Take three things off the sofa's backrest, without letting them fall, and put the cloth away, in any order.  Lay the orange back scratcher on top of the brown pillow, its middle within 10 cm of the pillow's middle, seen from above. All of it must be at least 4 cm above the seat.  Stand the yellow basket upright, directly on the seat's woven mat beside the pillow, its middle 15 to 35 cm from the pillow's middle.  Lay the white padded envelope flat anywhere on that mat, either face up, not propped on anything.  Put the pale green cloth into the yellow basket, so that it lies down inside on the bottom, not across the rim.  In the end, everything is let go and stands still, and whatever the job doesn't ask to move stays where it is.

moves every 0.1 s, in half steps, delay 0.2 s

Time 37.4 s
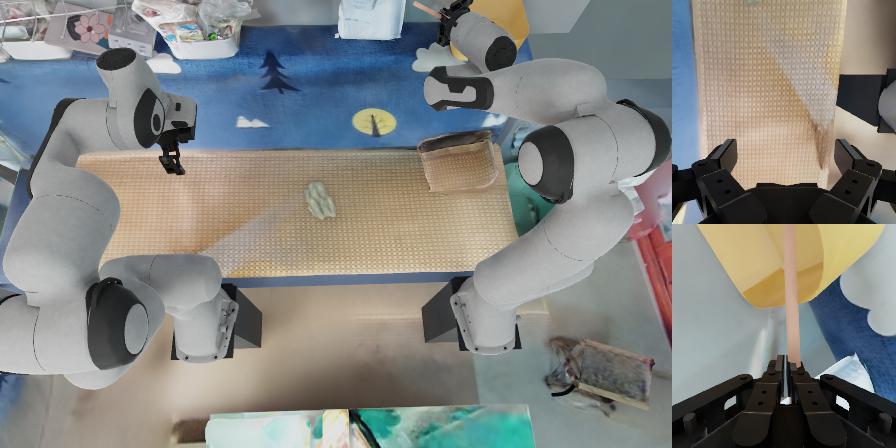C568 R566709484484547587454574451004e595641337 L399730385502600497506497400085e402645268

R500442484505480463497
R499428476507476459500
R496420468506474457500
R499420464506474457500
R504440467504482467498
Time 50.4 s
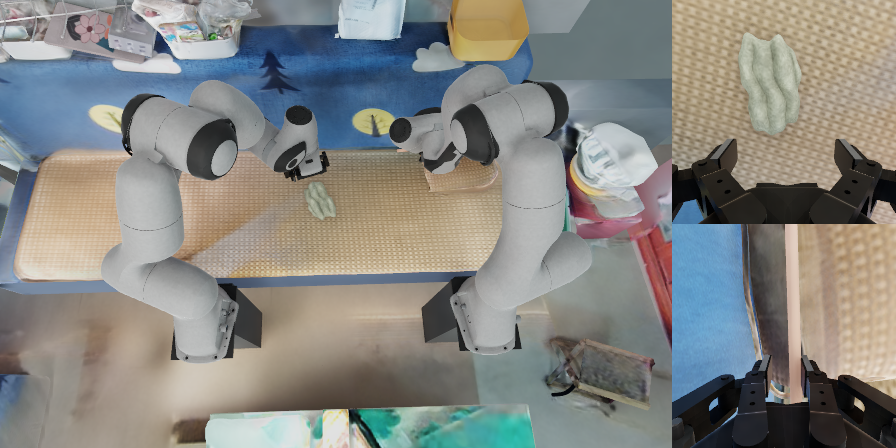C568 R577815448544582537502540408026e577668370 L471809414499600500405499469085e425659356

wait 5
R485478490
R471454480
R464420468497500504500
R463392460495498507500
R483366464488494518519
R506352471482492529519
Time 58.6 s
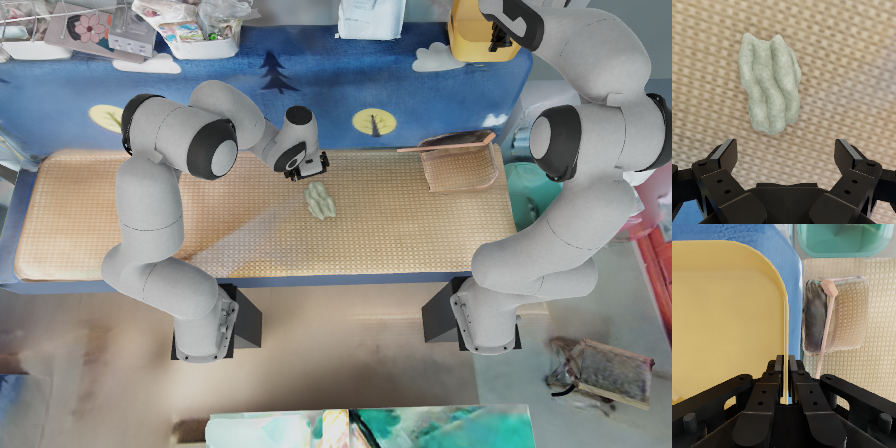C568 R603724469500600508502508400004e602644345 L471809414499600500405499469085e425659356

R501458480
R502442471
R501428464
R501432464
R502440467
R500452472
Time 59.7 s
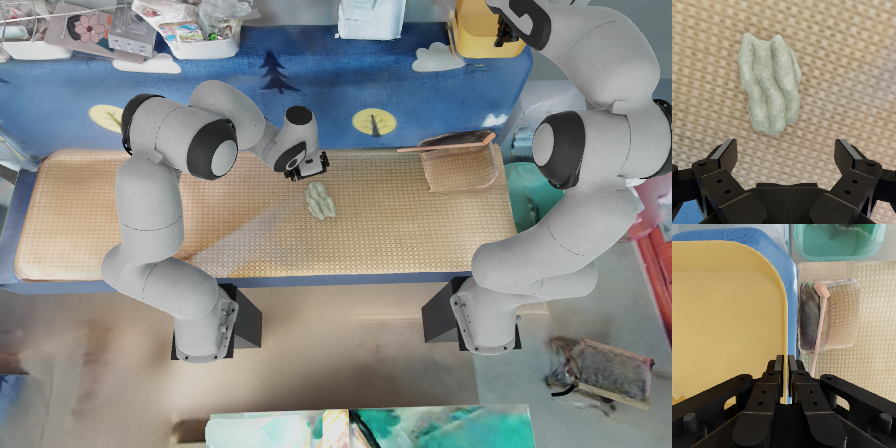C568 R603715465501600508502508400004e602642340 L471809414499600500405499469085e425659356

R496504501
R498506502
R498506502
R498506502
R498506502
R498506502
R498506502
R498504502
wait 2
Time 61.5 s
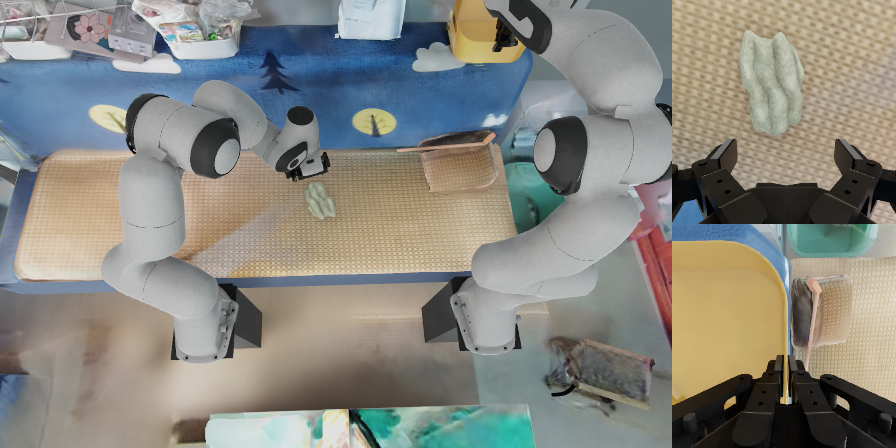C568 R601716460500600506502506400004e601641336 L472812415499600499405499469085e426662358

R475494384 L513610537502508500500
R475498384 L510602529504508499500
R475500388 L509592523504506499500
R472508391 L509574509506506499500
R466516393506504497496 L510562497506506499500
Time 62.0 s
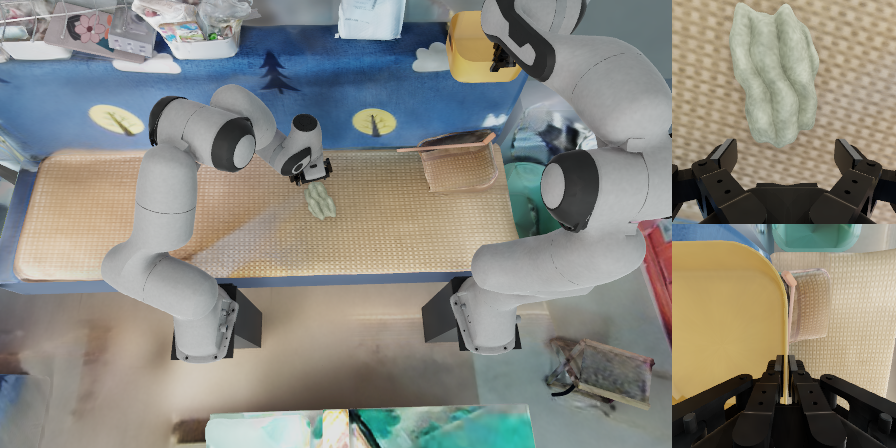C568 R597715442499600506504506400004e600637319 L473829419499600497404498472085e430675367

R465520398506504497496 L511550489506506499500
R459532404506504497496 L510536483506504501500
R456540409506504497496 L508526483506504501500
R457544415506506497496 L506520481
R454554423506506497496 L502512488506500501485
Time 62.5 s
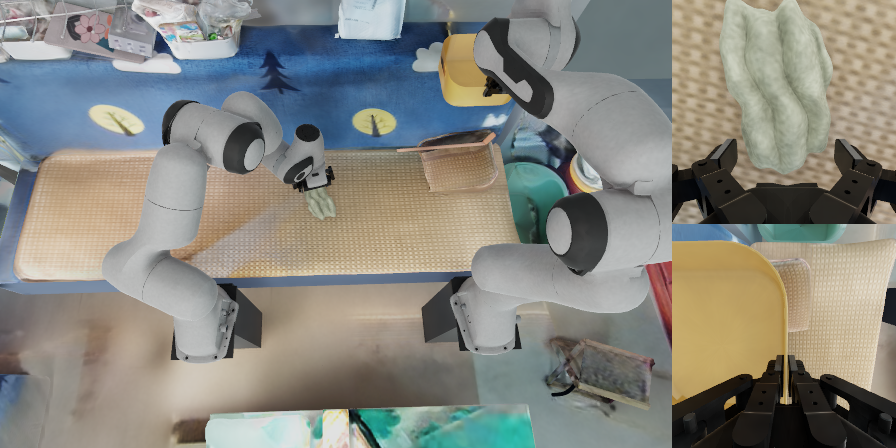C568 R590718425499600506505506400004e599637303 L475837417500600497404499474085e433681370

R453560432506506497496 L497508492504500499485
R454562439506504497496 L494504497504500499487
R453568448506504497496 L490500497504500499473
R452570456506506497496 L490494497504500499473
R453572462504506498496 L490490497504500499475
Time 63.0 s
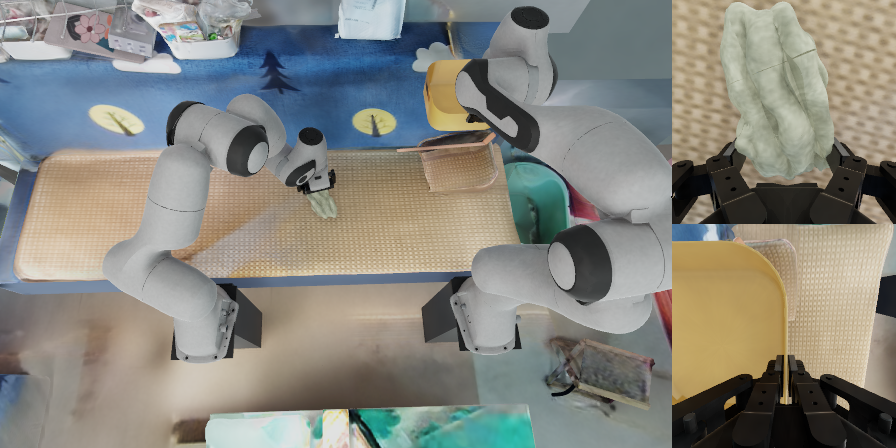C568 R581729414498600506505506400004e598638294 L477837415500600498403499474069e435682369

R453574464503506496496 L487490494502500502460
R453576466503504496496 L487488494502500502460
R452576470504504498496 L487486494502500502460
R450580472 L487484494502500502474
R448584474 L487480492502500502488
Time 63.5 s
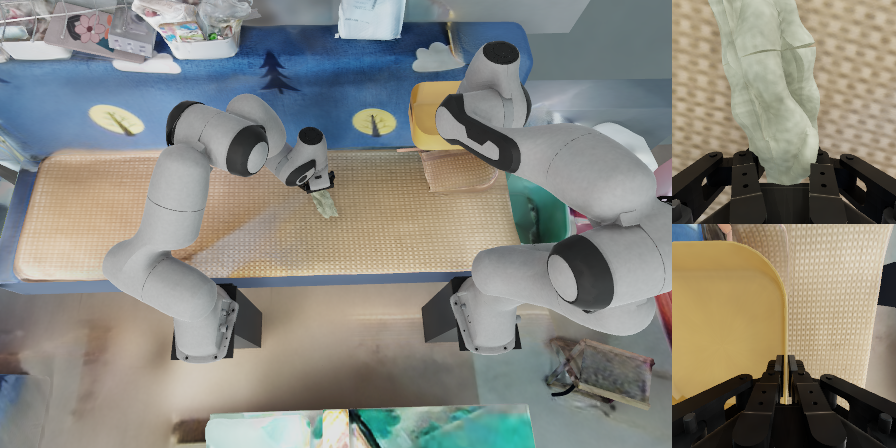C568 R572743407499600507505507400004e597638293 L477837416500600498403500474018e435681369

R449584476 L487478492
R447586477 L485458490
R445586477 L484440488
R445586477 L484424488
R444586475 L484406484500498502500
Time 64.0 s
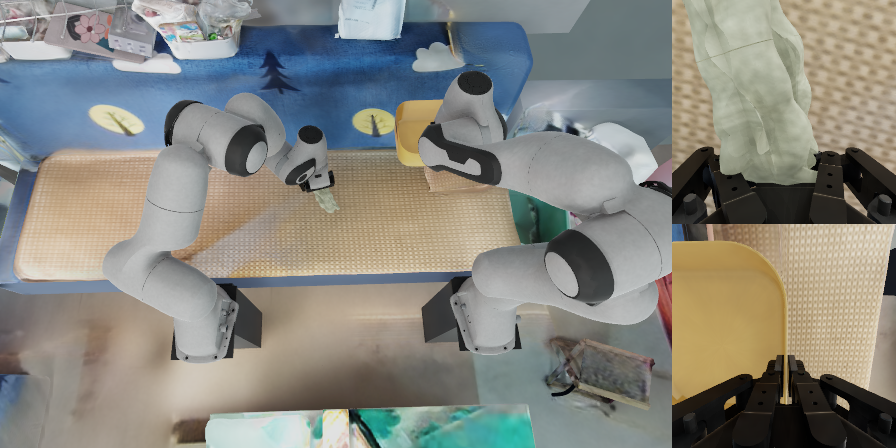C568 R563757402499600508505508400004e596637298 L477835416500600499403500474000e434679368

R444586475 L482394482500496500500
R444586475 L481390478500492500500
R444586475 L477392475500480500500
R446586475 L474396469498468500500
R446586475 L473412465498454498500
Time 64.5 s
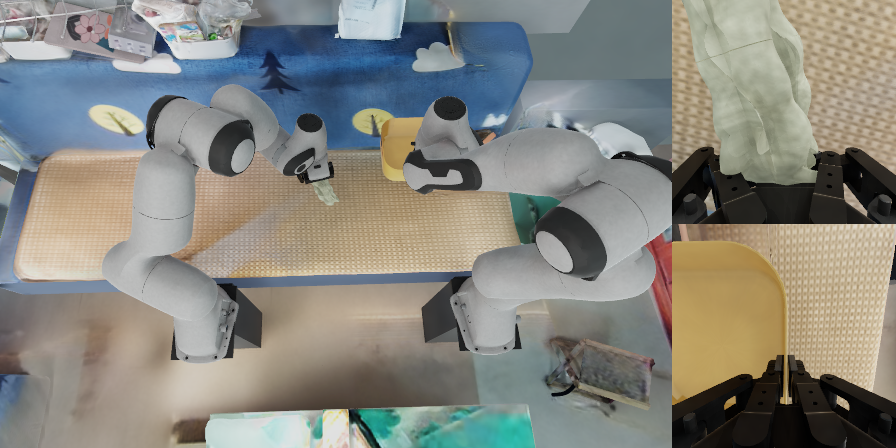C568 R554772397499600508504508400004e593637310 L477819417499600500404499473000e430669362

R447588477 L475426465498448498500
R447588477 L475440465498444498500
R445588477 L475446465498442498500
R443588481 L478450467500440498500
R442590485499500504496 L478448469500440498500
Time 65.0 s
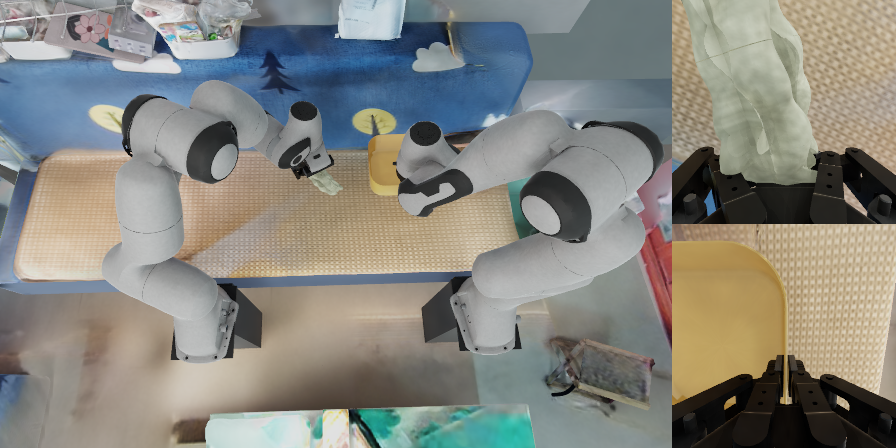C568 R545786391501600509504509400004e589639326 L473805415499600499415499448000e426658353

R448594491 L476448471500440498500
R453600494 L476446471500440500500
R463602497 L476444473500442500500
R470598502 L478448473502446500500
R476578505 L483458476502458498500
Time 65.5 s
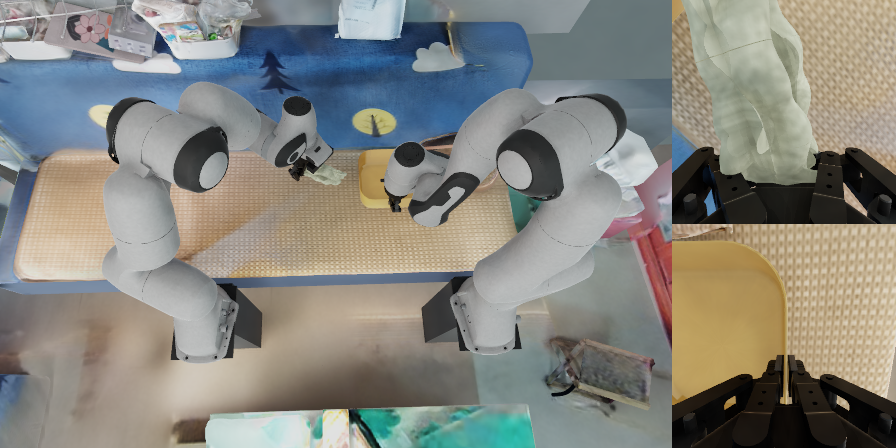C568 R538802387500600509504509400004e585646345 L470796412499600499439498421000e423652346

R481568507 L485464476502462498500
R483556506 L485470478500466498500
R485546506 L487474479500468498500
R486540504 L489476481500472498500
R486532504 L491478481499478496500
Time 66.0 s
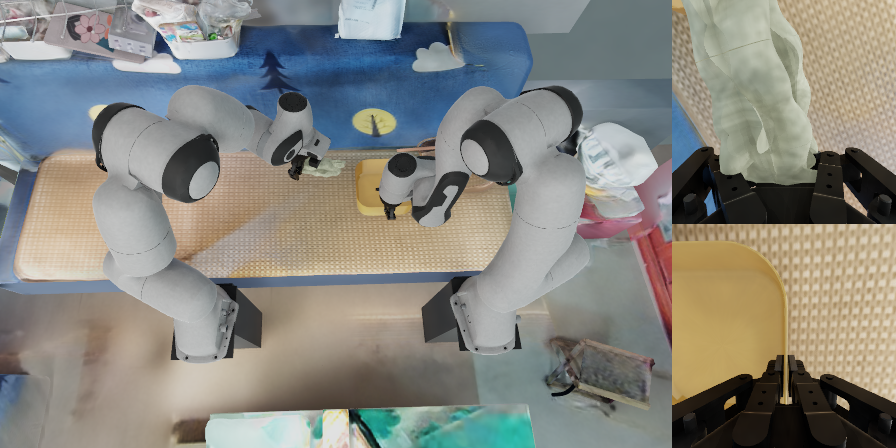C568 R537815387500600508504508400004e575655355 L468790410499600499460499408000e422648340

R486528502 L494482483499484496500
R486526502 L494486483499486496500
R486526500 L494488485500488498500
R488526500 L494490485500488498500
R488526500 L496490486500490498500
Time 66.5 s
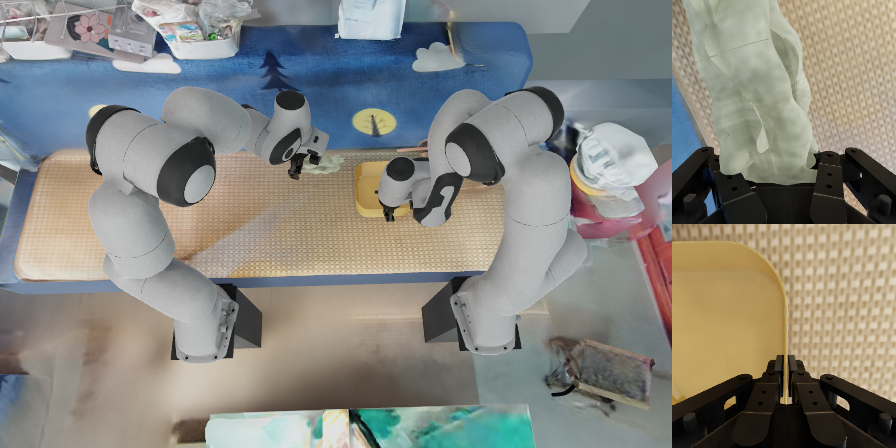C568 R537820388500600508504508400004e570659357 L467788409499600499469499405000e421646338

R488520500 L496490486500492498500
R488514500 L496490486500494498500
R488510500 L496492486
R488506500 L496492488
R490504497 L498492488
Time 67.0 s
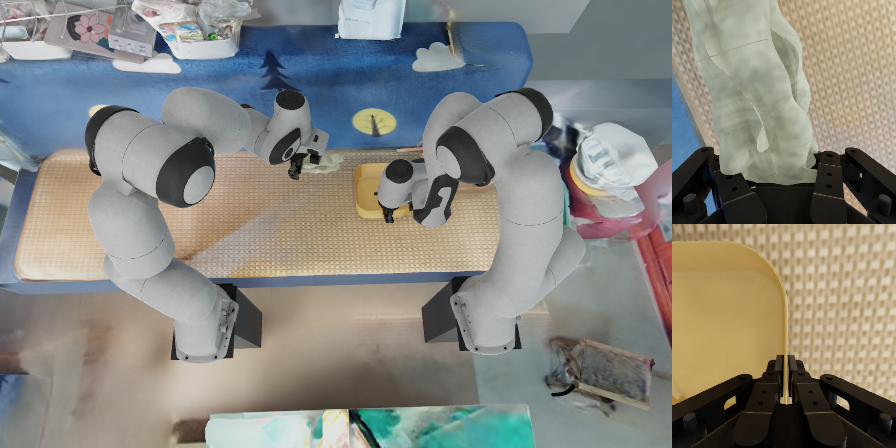C568 R536823388501600508504508400004e566662358 L467787409499600499472498404000e420646338

R492504497 L499494492
R494504499 L499496496
R496504501
hold
L501504504
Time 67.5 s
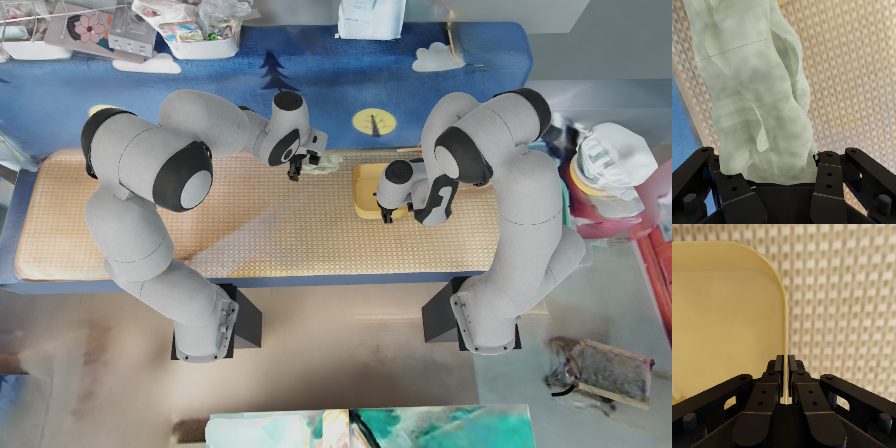C568 R535823388500600508504508400004e566662359 L466786407499600499474499403000e420645336

L502504504
L502504504
L502504504
L502504504
L502504504
L502504502
R500500498500500500531 L502504502
R500500498500500500531 L502504502
R500500498500500500531 L500504502
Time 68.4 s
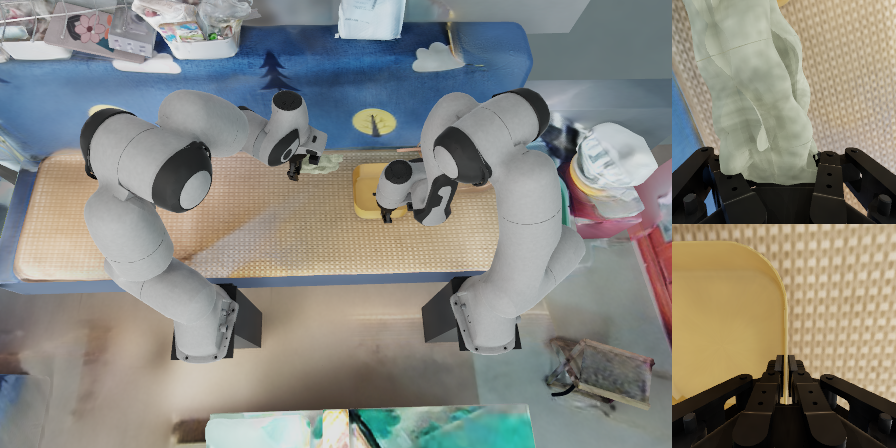C568 R535824388499600508504508400004e566663359 L466786407500600499474499403000e420645335

R502500498500500498519 L500504502
R502500498500500498507 L500504502
L500504502
L500504502
hold
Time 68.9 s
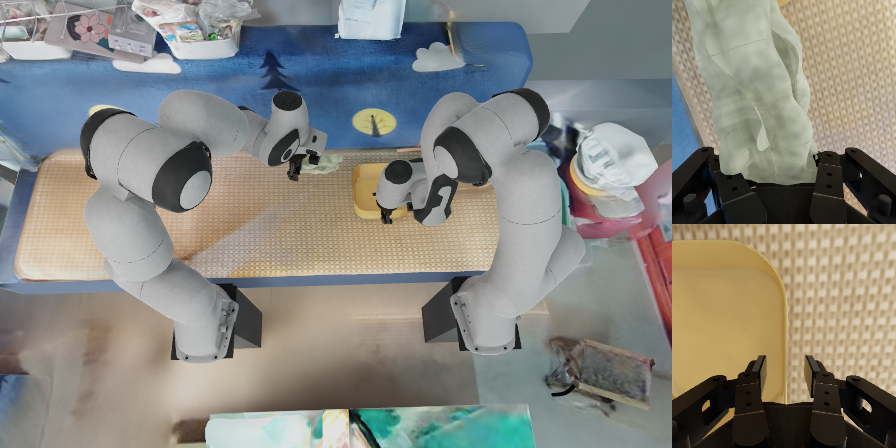C568 R535823388499600508504508400035e566663359 L466786407500600499474499403000e420645335

hold
hold
hold
hold
R502468502
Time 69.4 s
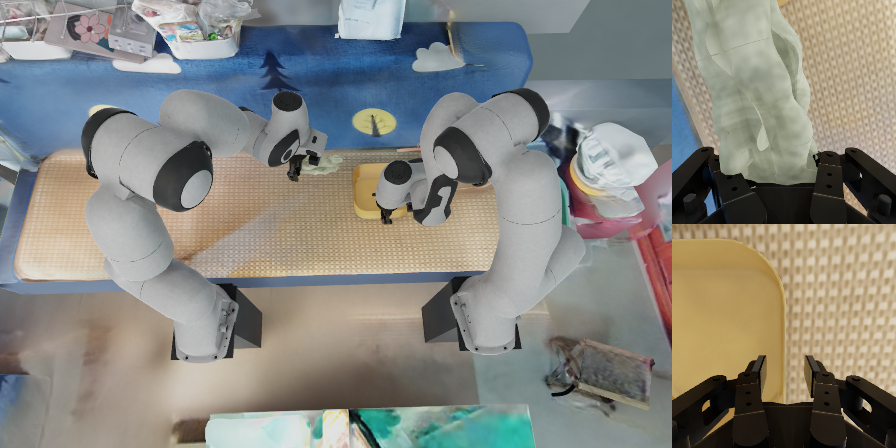C568 R535824387500600508504508400035e566662359 L466786407500600499474499403000e420645336

R502438504
R502416504
R513394510500498502500
R524386513501498504500
R530386512
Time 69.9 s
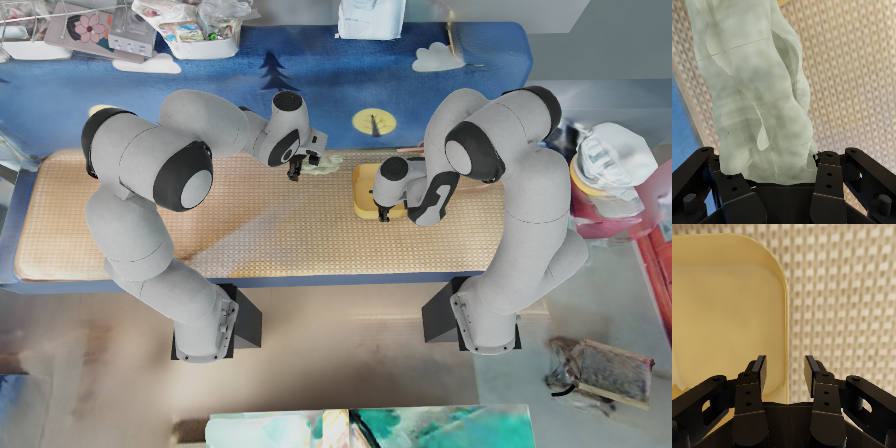C568 R532819388500600508503508400035e572659358 L466786407500600499474499403000e420645336

R533392520501498504540
R534398528502498504540
R535406534503498506540
R535412540503500506537
R536414544503500506525
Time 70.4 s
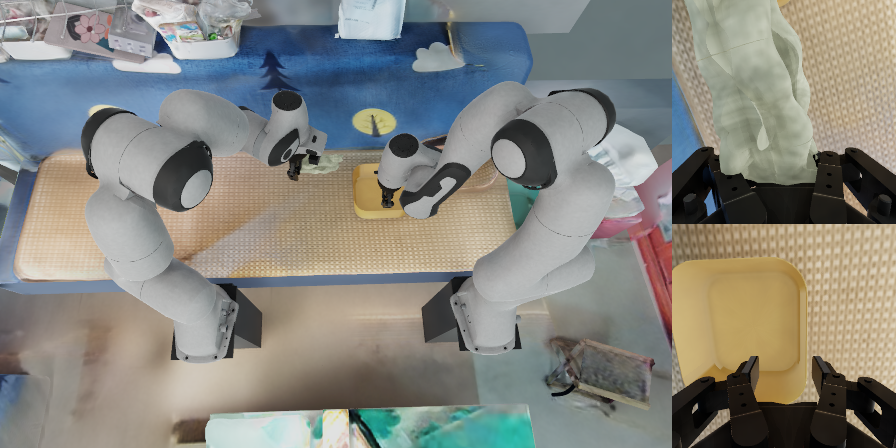C568 R533800394496600507501507400054e586648348 L466786408500600499474499403000e420645336

R534416546503500506513
R534416546503498506500
R532414548502498504500
R529414551504498503500
R525412555505500505500
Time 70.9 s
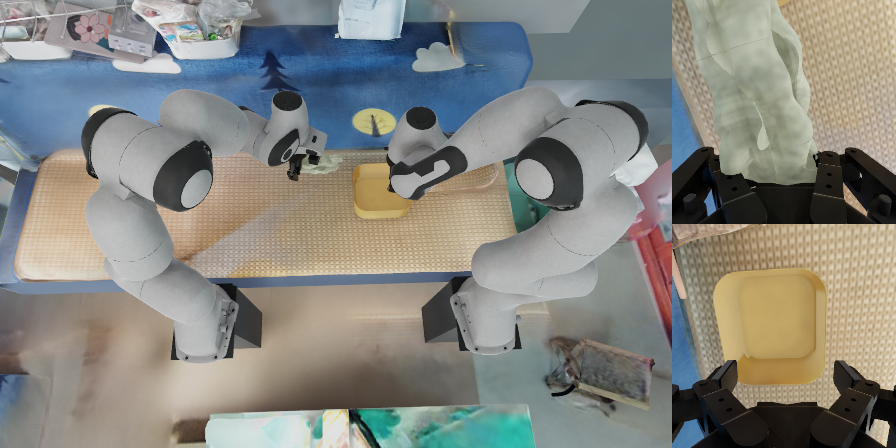C568 R537785403491599507498506400085e591641336 L466786408500600499474499403000e420645336

R522410558503500506500
R522414558503500508500
R522412560503500508500
R524414561503500508500
R526414561503500508500
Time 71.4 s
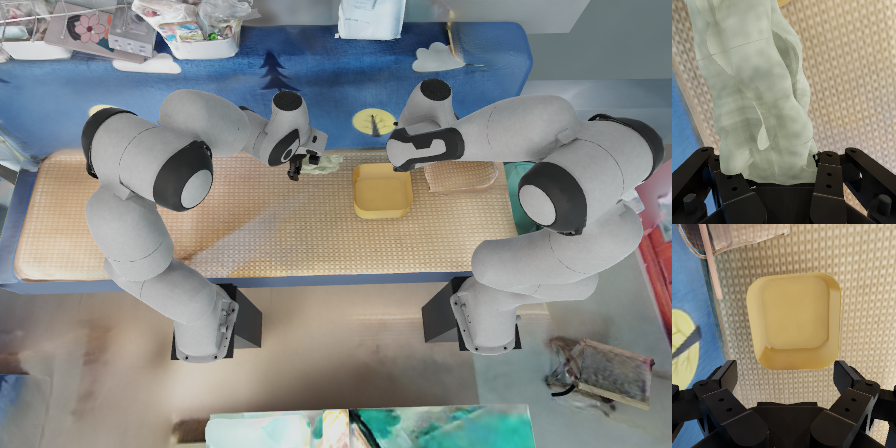C568 R540770412487599507495507400085e590639326 L467786408500600499474499403000e420645336

R526416563502502512500
R524416563502502516500
R524418563502504518500
R527420565503504520500
R527420567501506524500
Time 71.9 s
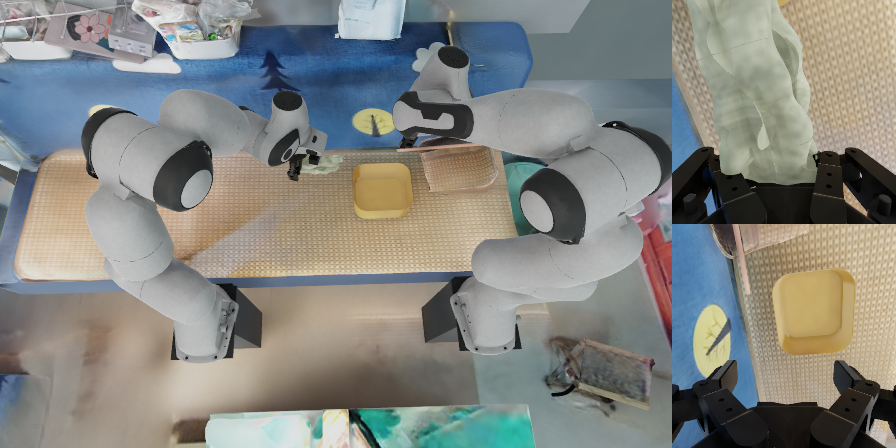C568 R542756423481598508491507401085e591638322 L466786408500600499474499403000e420645336

R525422567501506526500
R525426571502508530500
R526428573502510532500
R526434577503512536500 L512500498
R527438581503514540500 L522500499500498500500
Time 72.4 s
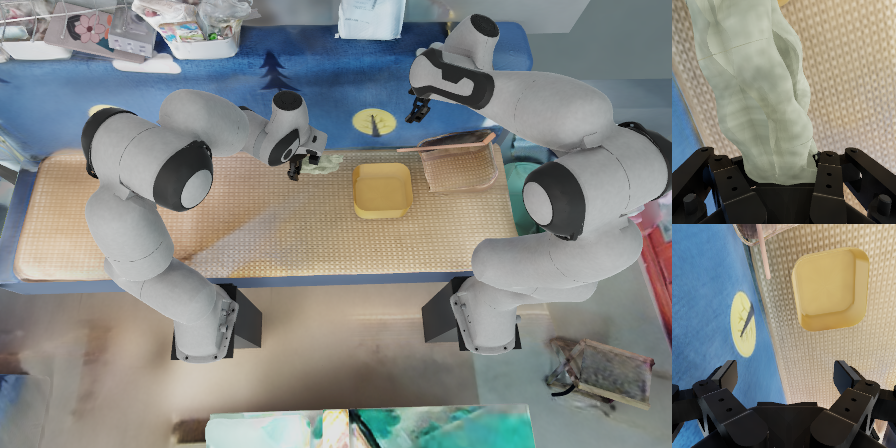C568 R546742435468594510484505401085e593638322 L466786408500600499474499403000e420645336

R525444587502514544500 L551500501500494500500
R526448589502514546500 L575502502500490500500
R526450593502516548500 L593504504500486500500
R529452597502518550500 L603506503500486500500
R529452599502518550500 L605508504502486502500
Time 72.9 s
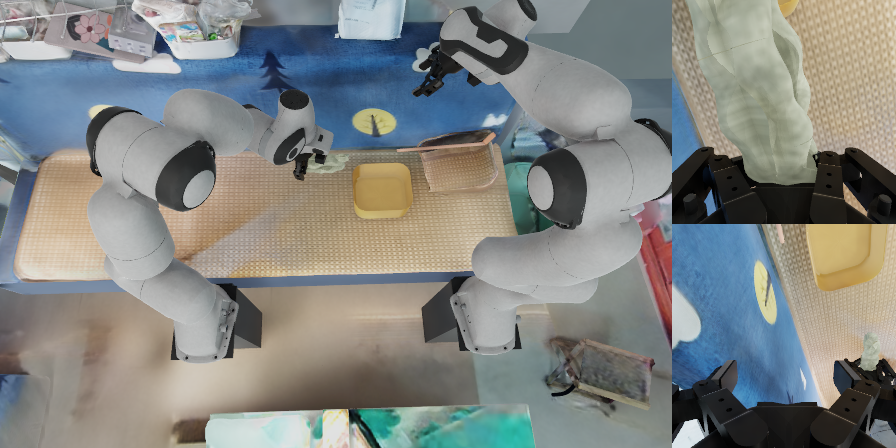C568 R550729447447583515471499404085e596638326 L473785408500600499476499403000e422646337

R531452599503518552500 L601508505502486502500
R529456601504518550500 L600506507502486502500
R530462605504518548500 L596506510502486502500
R524474610505516542500 L596504512502486504500
R519484615505514536500 L598504511502486504500
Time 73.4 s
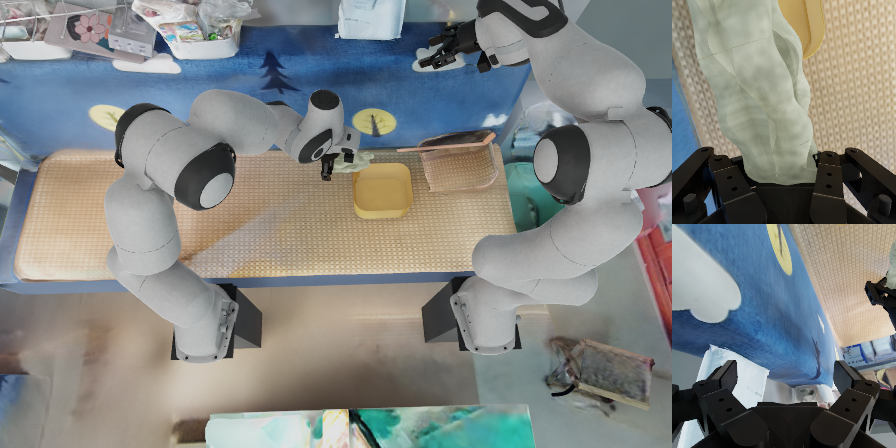C568 R554720462426563524460487409085e601640335 L492786407502600498483499402000e429650340

R517492613506512531500 L594504512502488504500
R514498589505508524500 L568504511502490504500
R512508579506506515500 L558506511504492503500
R509512569506504511500 L548504512504492503500
R508510563507504507500 L544502510504492503500
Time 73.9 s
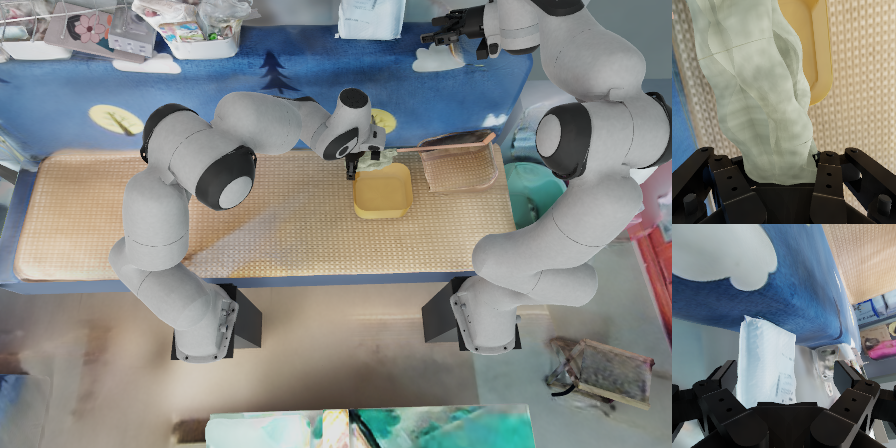C568 R555717478417547530456478413085e606645347 L508786408502600497489498401000e437656343

R506510560507502505500 L541500509505492505500
R503510554507502505500 L537500507505494505500
R502512548506502503500 L531500508505494505500
R504512544504504503500 L525500509507496505500
R505512542504504501500 L521500509506496503500
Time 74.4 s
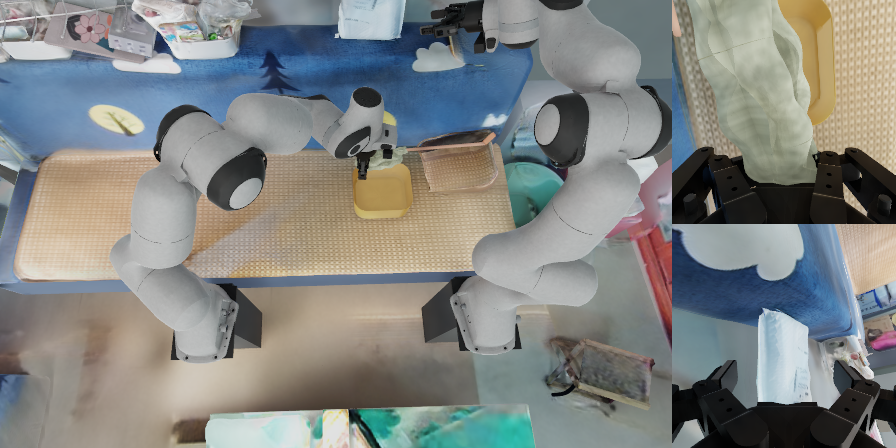C568 R555718486416544531456477413085e608650354 L516787409502600497493497400000e440659345

R507510535504504501500 L513500508507496505500
R506512533 L513498506507496505500
R506514533 L515498506507496505500
R506512531 L513498506507496505500
R508512527 L509498507507498505500
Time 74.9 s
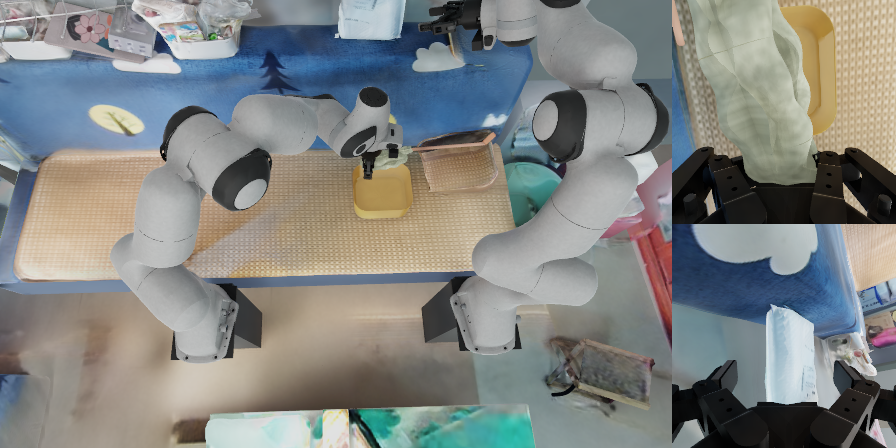C568 R555719489415542531456476413085e609652358 L520787409502600497494497400000e442661346

R509510525 L503500508507498505500
R509510523 L501500508507498505500
R509510521 L499498506507498505500
R509510519 L499498506507498505500
R508510517 L499498506507498505500
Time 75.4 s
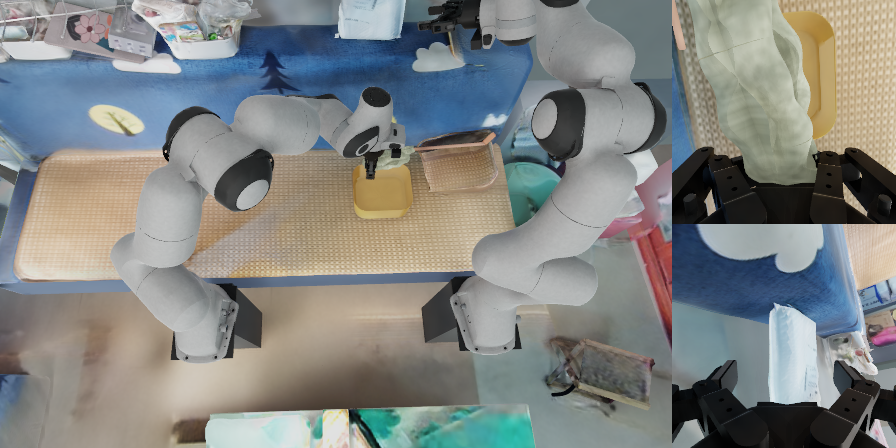C568 R554719491415541531457476413085e609653359 L521787409502600497495497400000e443662346

R508508513 L497498506504500503500
R505504507 L497498504
R502500504 L497500504
L496500502
hold
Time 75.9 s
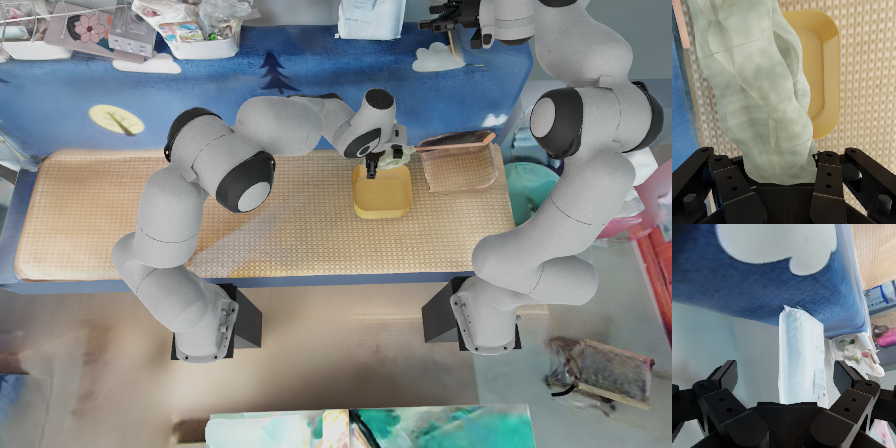C568 R555720493416542533455477414085e609654360 L521787409501600499496499400000e444662345

hold
hold
hold
R475512509 L500530498
R452526518500498500500 L499560496
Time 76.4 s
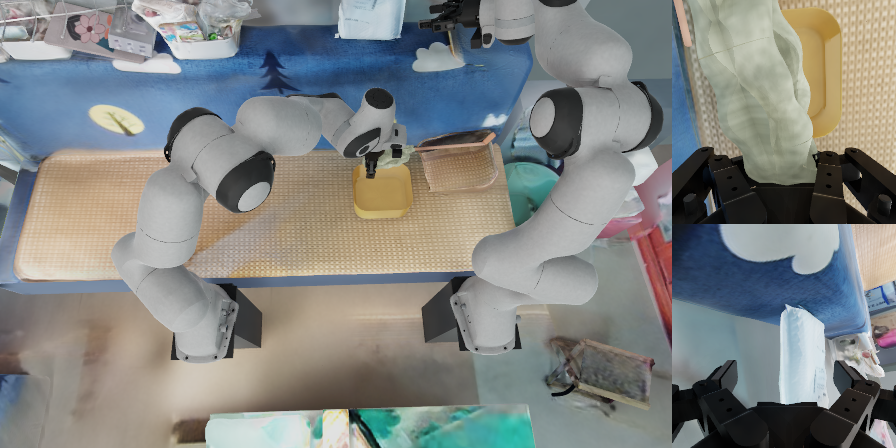C568 R555720493416542533455478414085e608654361 L521787410500600500496500400000e444662345

R439534526 L502576498
R435536527 L504594499500498500500
R441530526 L506600501
R450522523 L509596505
R458514518 L511596507
